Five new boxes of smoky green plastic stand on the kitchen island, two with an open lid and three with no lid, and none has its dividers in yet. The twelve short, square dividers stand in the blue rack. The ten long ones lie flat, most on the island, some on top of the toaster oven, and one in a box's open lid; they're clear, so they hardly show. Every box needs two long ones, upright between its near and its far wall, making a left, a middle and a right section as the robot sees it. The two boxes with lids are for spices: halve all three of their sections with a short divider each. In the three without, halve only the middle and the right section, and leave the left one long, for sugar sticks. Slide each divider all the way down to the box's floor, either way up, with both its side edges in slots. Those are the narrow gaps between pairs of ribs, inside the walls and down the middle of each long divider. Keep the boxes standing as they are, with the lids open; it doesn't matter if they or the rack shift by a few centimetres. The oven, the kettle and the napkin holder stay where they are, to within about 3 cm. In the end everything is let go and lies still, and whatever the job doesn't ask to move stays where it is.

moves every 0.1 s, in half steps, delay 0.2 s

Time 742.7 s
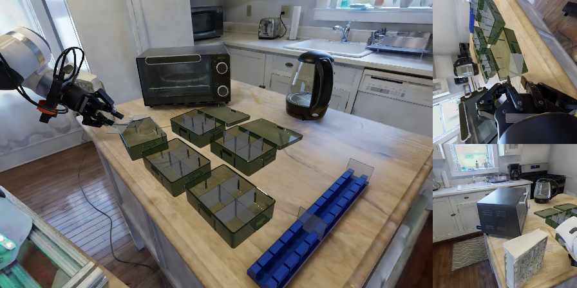C533 R418582416580560500440580497036e393443353

R495512515505504504500
R495512515505502504500
R496512513
R494514511
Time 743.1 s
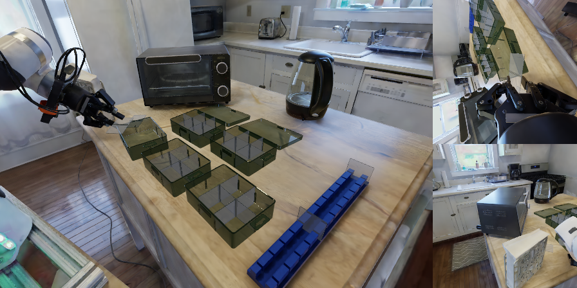C533 R418582417580561500439580498036e394444354

R496512507
R496508505
R497504503
R500500500
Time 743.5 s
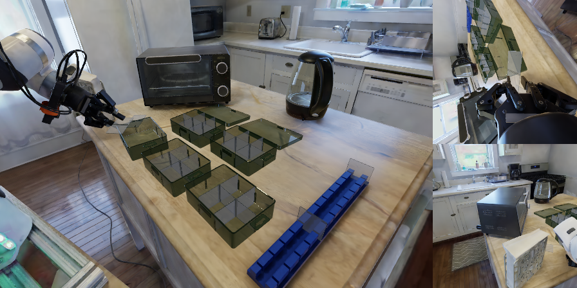C533 R418584418578562500438578500036e395445355

hold
R503496499
R503494499
R503496499
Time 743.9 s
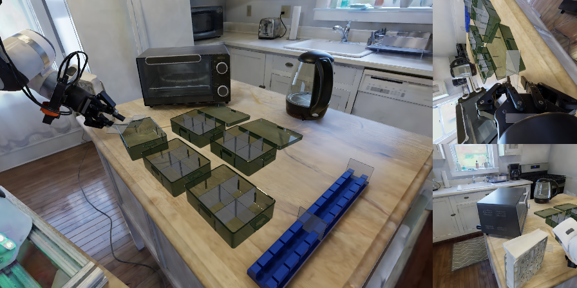C533 R418584418578562500438578500036e396445356

R501496498
R501496498
R501496498
R501496498
R501496498499500497469
R500494500499500497469
R498486499501500498468
R498478499500500500477
R501472498499502502486
